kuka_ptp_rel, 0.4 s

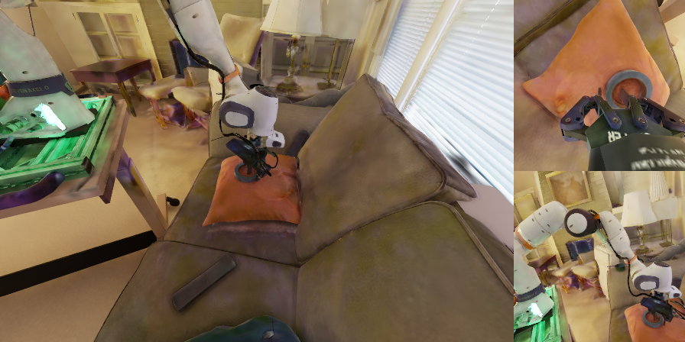R joints -18 69 -3 -89 8 152 -49, 553 -223 148, -11 3 -99, -37 92 7, 49. Camera 355 -744 685, 28 68 -68, 93 -37 1

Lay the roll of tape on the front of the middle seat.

PTP_REL {A1 -0.08, A2 0.01, A3 0.09, A4 0.05, A5 0.03, A6 0.10, A7 0.04}
GRIP(5.6)
